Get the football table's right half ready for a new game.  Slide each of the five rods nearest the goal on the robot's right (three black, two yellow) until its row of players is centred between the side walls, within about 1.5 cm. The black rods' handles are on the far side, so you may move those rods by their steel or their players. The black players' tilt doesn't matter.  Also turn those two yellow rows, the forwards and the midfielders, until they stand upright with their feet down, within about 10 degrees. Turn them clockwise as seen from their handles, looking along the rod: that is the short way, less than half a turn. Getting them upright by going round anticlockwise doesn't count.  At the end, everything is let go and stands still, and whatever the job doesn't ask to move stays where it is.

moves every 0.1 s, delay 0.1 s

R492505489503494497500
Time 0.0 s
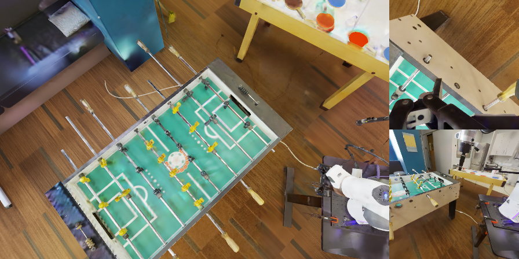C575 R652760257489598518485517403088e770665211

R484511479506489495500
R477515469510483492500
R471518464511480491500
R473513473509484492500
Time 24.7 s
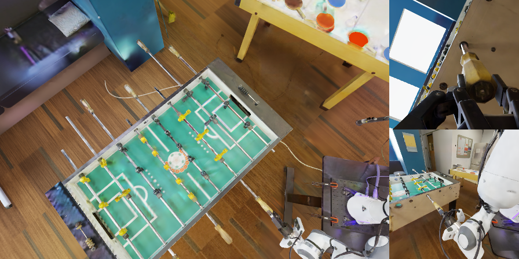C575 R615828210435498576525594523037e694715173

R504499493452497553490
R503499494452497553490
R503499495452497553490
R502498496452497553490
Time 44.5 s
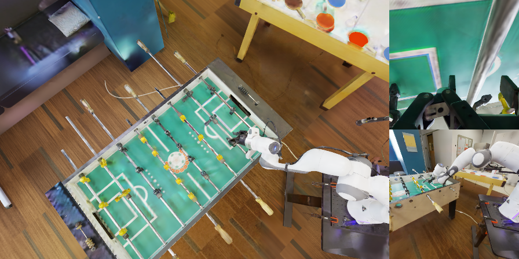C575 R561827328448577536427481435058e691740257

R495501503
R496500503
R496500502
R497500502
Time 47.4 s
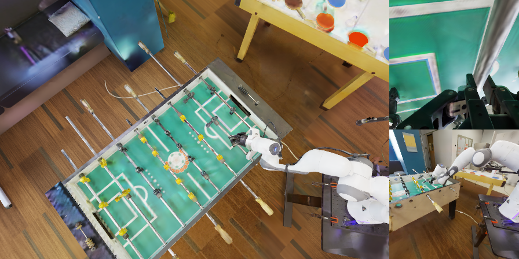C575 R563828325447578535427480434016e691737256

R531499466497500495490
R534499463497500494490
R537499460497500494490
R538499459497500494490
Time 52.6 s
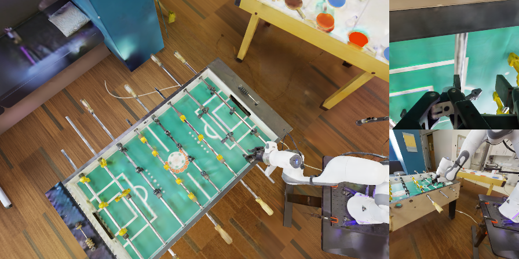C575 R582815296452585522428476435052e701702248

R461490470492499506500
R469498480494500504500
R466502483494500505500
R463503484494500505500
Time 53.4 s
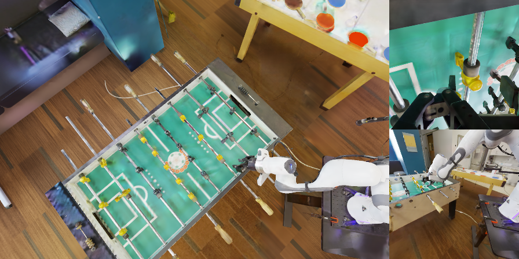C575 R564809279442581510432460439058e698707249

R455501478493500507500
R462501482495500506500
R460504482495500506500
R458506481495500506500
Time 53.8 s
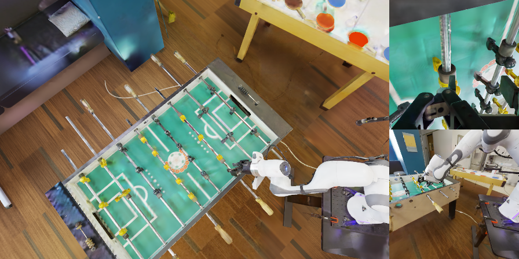C575 R555809273438578506435452441058e695713249

R454507477494500507500
R462507483496500505500
R462514482496500505500
R462519482497501504500
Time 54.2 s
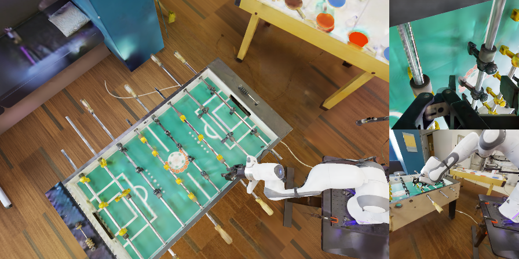C575 R545810266434575501438446443058e690720247

R459524479496501504500
R465520484497501503500
R468523486498501503500
R472524490
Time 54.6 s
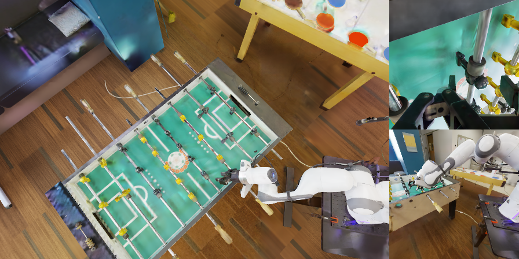C575 R537815259432573499439442445058e686730244

R475525492
R477523492
R481518495
R483515496
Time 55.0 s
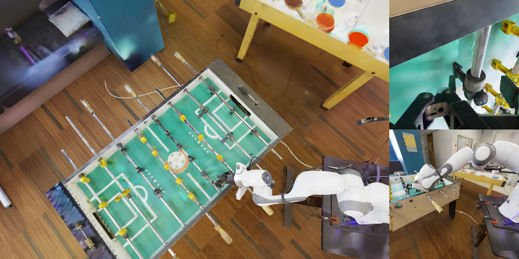C575 R532821256431573498439441447058e683740240

R485512497
R487510497
R488510497
R489510497
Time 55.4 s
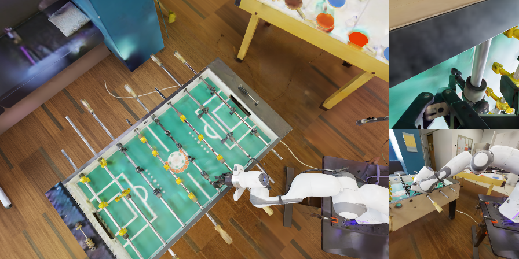C575 R529825254431572498439441447058e682747238

R490510497
R490510496501499501500
R492507497
R493505498
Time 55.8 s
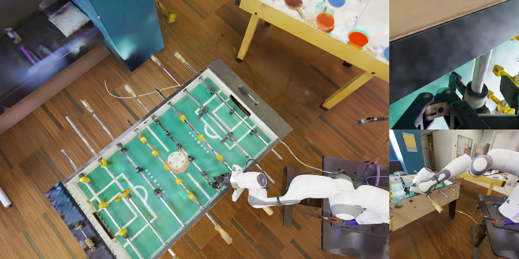C575 R528827254431572499439441447058e681752235

R495503498
R496502498
R497501497
R497501497
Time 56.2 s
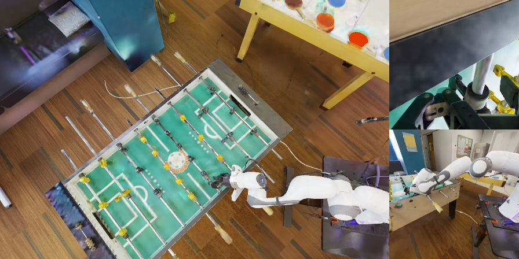C575 R527828254431572499440441446058e681755234

R497501497
R498501498
hold
hold
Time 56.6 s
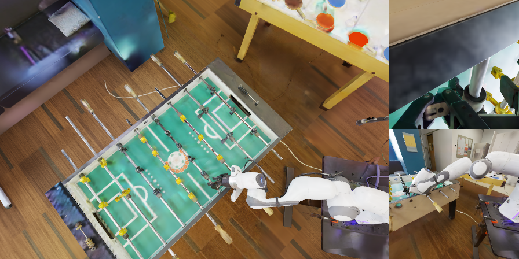C575 R526828253430572498440441446058e681757233

R501501502
R501500502
hold
hold
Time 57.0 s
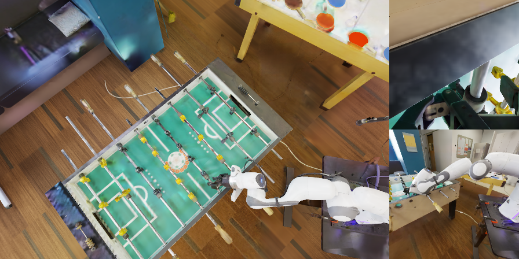C575 R526828253430572498440441446058e681758233

hold
hold
R502499497499501500460
R504499495499501500460
R504499495499501500460
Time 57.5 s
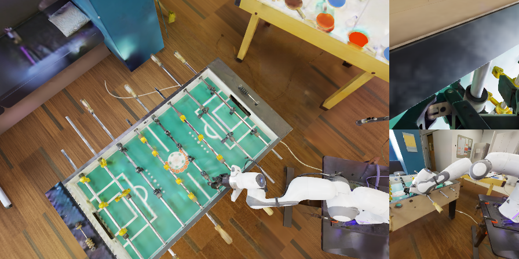C575 R526828253430572498440441446054e681758233

R504499496499502500460
R504498497499502500467
R504497498499502501477
R504498499499502500484
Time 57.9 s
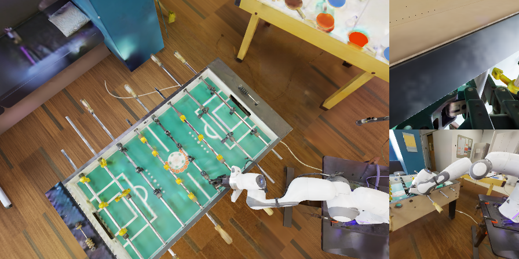C575 R526828252430572499440441445016e681757233

R504498499498501500483
R503498499498501500483
R503498500
R502498500
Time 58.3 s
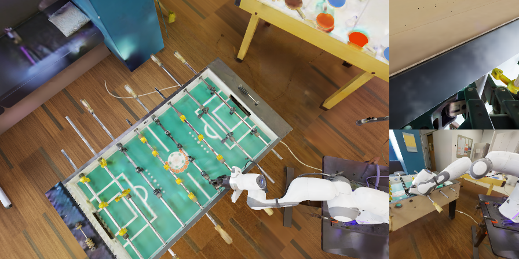C575 R527828252430571499440441446016e681756233

R502498501
R501498502
R504498498496497497490
R508498494493493494490
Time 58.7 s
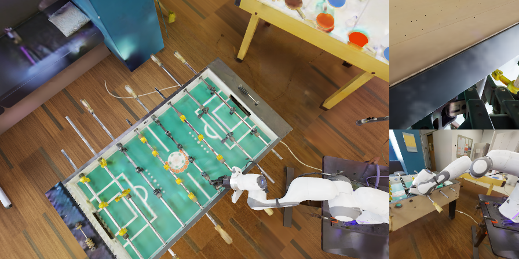C575 R527828251430572498440440447016e681753234

R512498489490490492490
R515498486490488491490
R516498485490487491490
R512498489493490493490
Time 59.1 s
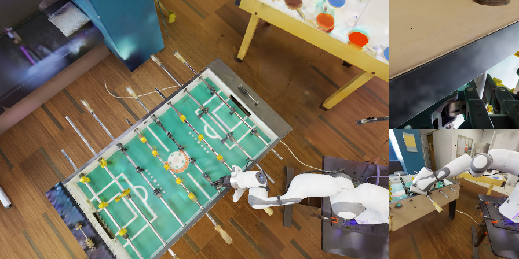C575 R530828248435575488439439449016e682751237

R511498490494491494490
R510498491495491495490
R510498491494491495490
R510498491494491495490
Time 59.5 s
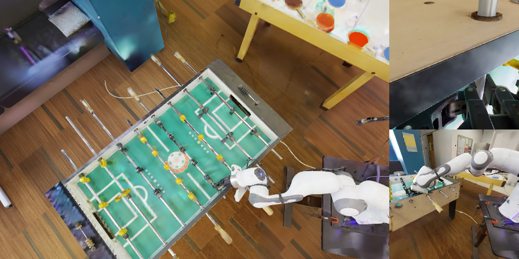C575 R532828246439577482439439449016e682749239

R510498491494491495490
R510498491494492495490
R508499493495493497490
R506499495496494498490
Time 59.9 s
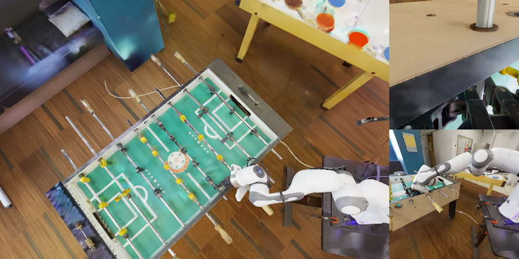C575 R534828243443578475439439449016e683748241

R504499497497495498490
R504499498497495498490
R503499498497496499490
R503499499498496499490
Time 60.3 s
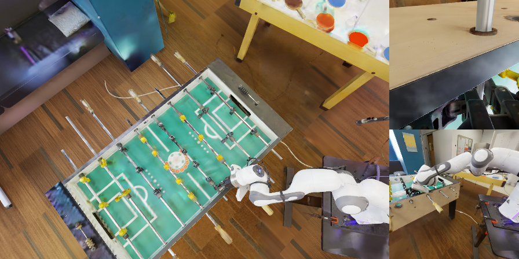C575 R535828243444578473440439449016e683747241

R502499500498497499490
hold
R499499503
R498499504
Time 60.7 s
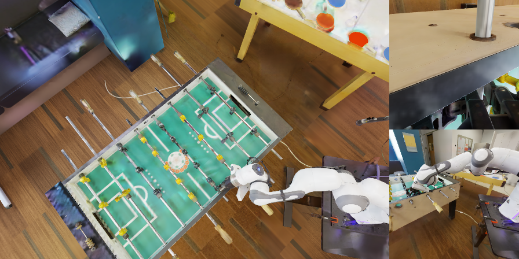C575 R536828241446579470440439448016e683747242

R498499504
R497499504500500501518
R497499505500500501518
R497499505500500501518
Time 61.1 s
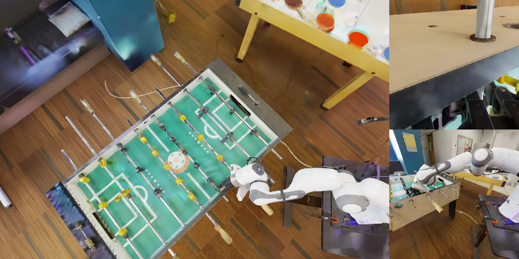C575 R536828241446579469440439448016e683747242

R499504502501500500509
R501510497
R501512495
R501511495
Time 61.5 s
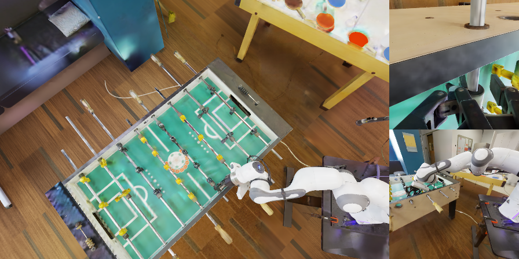C575 R535825243445578469441438448034e683747243

R500509497
R500506500
R498502502
R498499503
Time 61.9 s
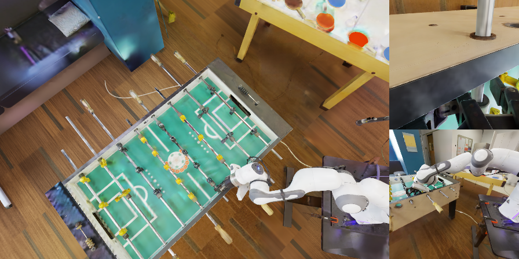C575 R536828242447579469441439448034e683748242

R507480511
R518462519
R527443517500500500540
R535430512499499498540
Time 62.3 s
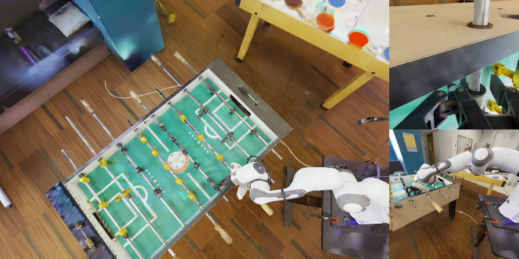C575 R535824245444577471442438448036e684744244

R537423498498498497540
R537422486498498496540
R533447481499499495531
R529472483499499495520
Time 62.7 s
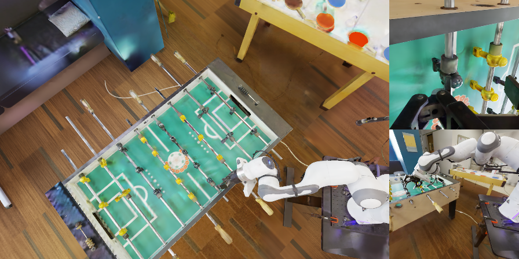C575 R539802248442576471444437447072e690727250

R525492487498500495511
R521503492498500495500
R517503496498501496500
R514500496498501497500
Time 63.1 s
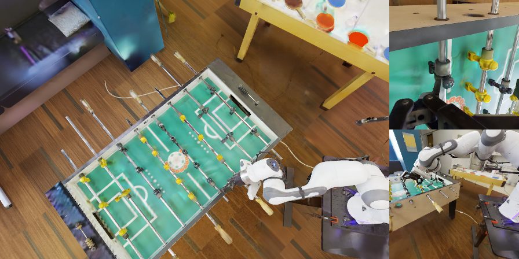C575 R543798246444577470443438446088e692719250

R511497495
R508496494
R505498494
R502500496
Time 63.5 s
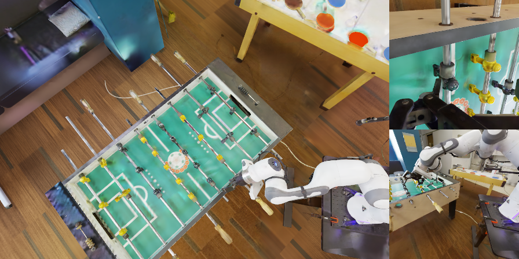C575 R545797246445578470441439448088e694717251

R500501498
R498501500
R497501501
R497500501
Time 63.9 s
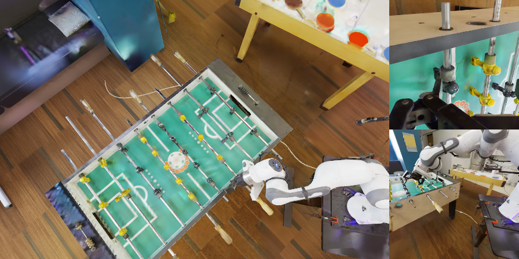C575 R547797244446578470441439448088e694716251

R497500501
R497500501
R497500501
R497500500
R497501500
R497501500
R497501500
R497501500
R497501500
R497500500
R498500500
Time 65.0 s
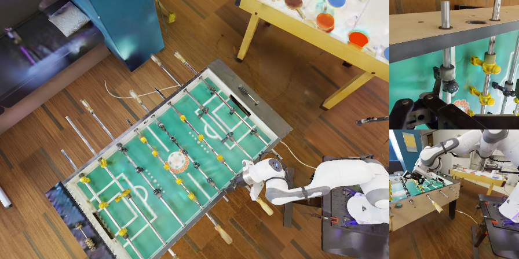C575 R546797245446578470441439448088e694716251

done
